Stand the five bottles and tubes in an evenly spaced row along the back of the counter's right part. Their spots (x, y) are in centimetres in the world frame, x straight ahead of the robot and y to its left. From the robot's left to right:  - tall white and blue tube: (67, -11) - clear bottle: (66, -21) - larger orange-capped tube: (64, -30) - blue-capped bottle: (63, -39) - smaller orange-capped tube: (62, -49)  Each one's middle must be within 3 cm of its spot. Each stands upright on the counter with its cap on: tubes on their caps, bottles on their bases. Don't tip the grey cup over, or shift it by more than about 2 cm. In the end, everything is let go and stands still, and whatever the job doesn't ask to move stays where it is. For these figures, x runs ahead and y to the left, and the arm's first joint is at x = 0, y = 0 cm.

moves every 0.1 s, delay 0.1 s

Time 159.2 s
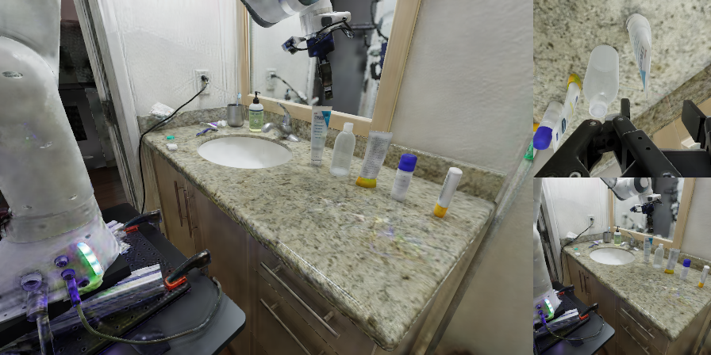C526 R550527446527596496514500599053e446440368

R493489498500498502500
R493496498500497503500
R493499498500497503500
R493498498500497503500
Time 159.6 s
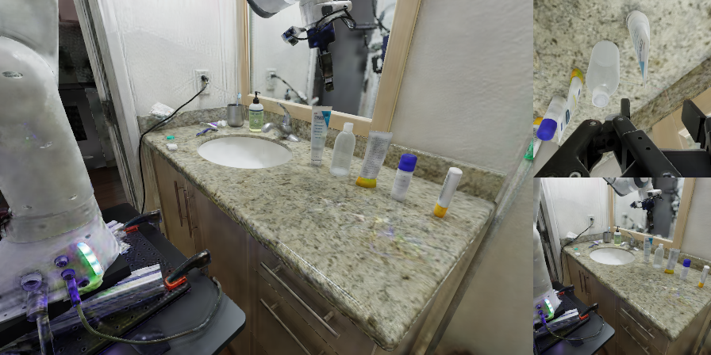C526 R549523446528596496515500599053e444439367

R493498498500498503500
R495498498
R496497498
R498497498
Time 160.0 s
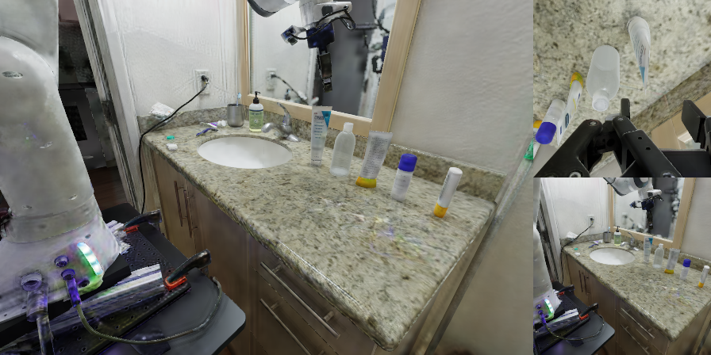C526 R548523446525597497513500599053e444439367

R499498498
R500499498
hold
hold
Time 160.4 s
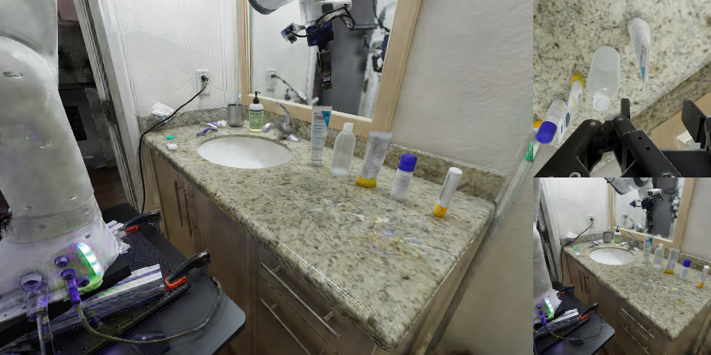C526 R548522446525597497512500599053e444439366

hold
hold
hold
hold
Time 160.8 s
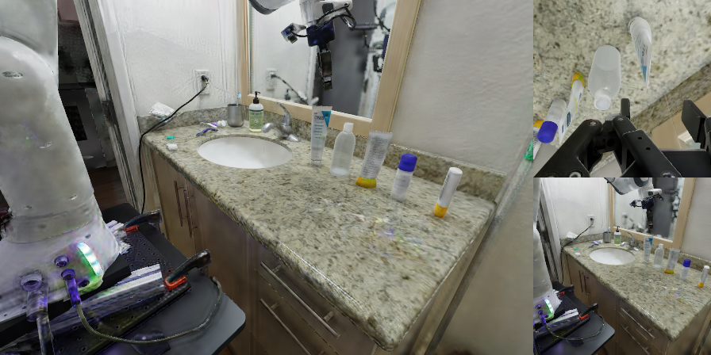C526 R548522445525597497513500599053e444439366

hold
hold
hold
hold
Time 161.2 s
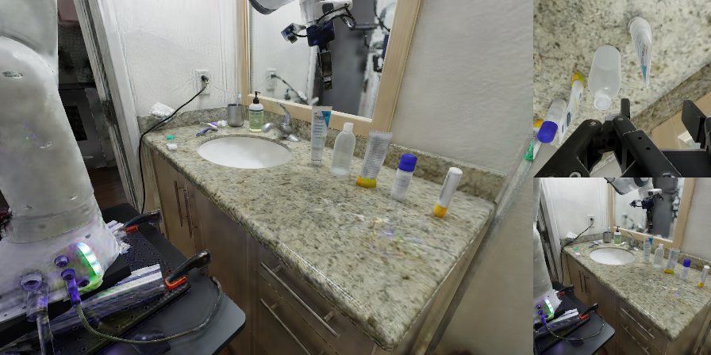C526 R548522445525597497513500599053e444439366

hold
hold
hold
hold
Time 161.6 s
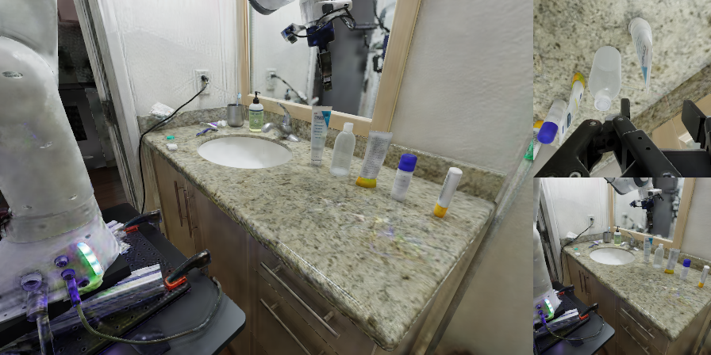C526 R548522445525597496513500599053e444439366

hold
hold
hold
hold
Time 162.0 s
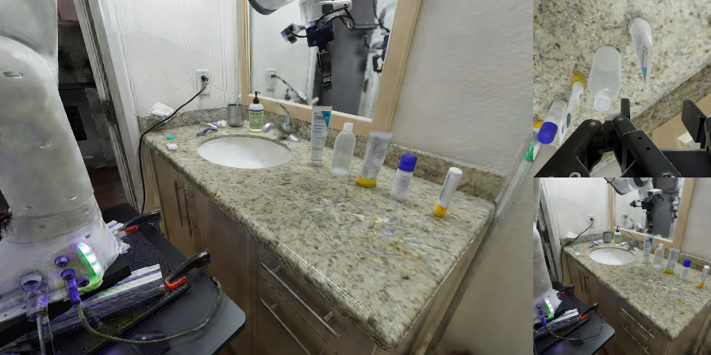C526 R548522445525597496513500599053e444439366

done
